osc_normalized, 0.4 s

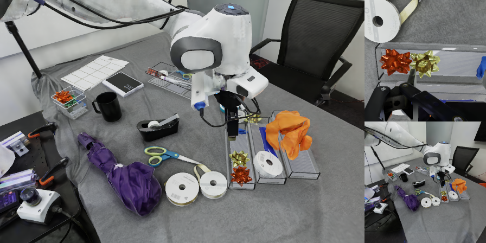R 658 -395 129, 7 -4 -100, 63 77 1, 88. Camera 285 -726 614, 39 63 -68, 82 -57 -6

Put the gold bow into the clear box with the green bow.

[-0.023, -0.071, -0.088, -0.003, 0.010, -0.020, -1.00]
